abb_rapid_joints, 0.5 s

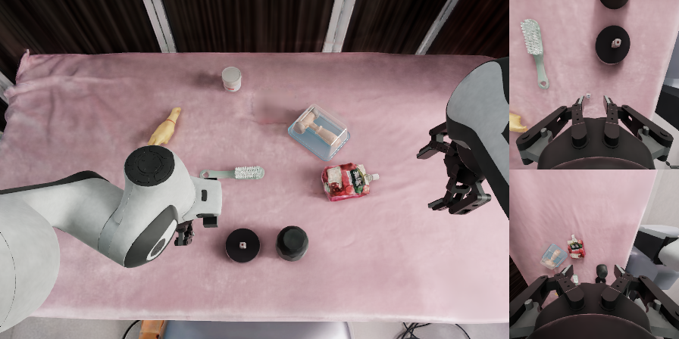R joints -53 -13 34 -135 24 117 12, 444 -334 269, 0 26 -97, -100 -1 0, 85. L joints 15 13 -30 -146 18 156 14, 435 120 69, 1 2 -100, -100 -1 -1, 40. Camera 224 -40 862, 39 1 -92, -3 -100 -2
T_ROB_R: MoveAbsJ [-52.6,-13.4,33.7,-135.4,24.3,116.5,12.1], vmax, fine, tool0;
T_ROB_R: g_MoveTo 84.8;
T_ROB_L: MoveAbsJ [15.2,12.5,-29.6,-145.7,18.1,155.8,14.3], vmax, fine, tool0;
T_ROB_L: g_MoveTo 40.2;

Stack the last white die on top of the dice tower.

T_ROB_R: g_MoveTo 85.0;
T_ROB_L: MoveAbsJ [16.4,15.9,-27.9,-143.4,19.0,156.6,17.2], vmax, fine, tool0;
T_ROB_L: g_MoveTo 39.9;
